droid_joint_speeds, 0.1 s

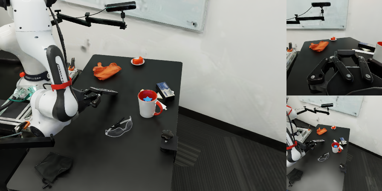R joints -35 29 -17 -136 58 82 9, 338 -82 117, 30 95 -12, 95 -30 -1, 49. Camera 725 -924 819, -15 76 -63, 98 19 0

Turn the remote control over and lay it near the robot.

[0.09, -0.01, -0.09, -0.02, -0.04, 0.48, -0.07, 0.90]
